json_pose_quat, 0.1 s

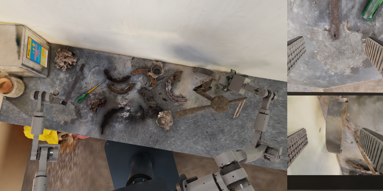R 428 -676 126, 46 18 -87, -77 58 -28, 70. L 571 382 112, 1 0 -100, -65 -76 -1, 78. Camera 318 -123 1488, 10 -2 -99, -26 -97 -1
{"right": {"position": [0.428, -0.676, 0.126], "rotation": [0.252, -0.457, 0.852, -0.028], "gripper": 0.070}, "left": {"position": [0.571, 0.382, 0.112], "rotation": [0.003, -0.938, 0.347, -0.003], "gripper": 0.078}}

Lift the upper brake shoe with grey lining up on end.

{"right": {"position": [0.435, -0.673, 0.114], "rotation": [0.252, -0.458, 0.852, -0.028], "gripper": 0.066}, "left": {"gripper": 0.080}}
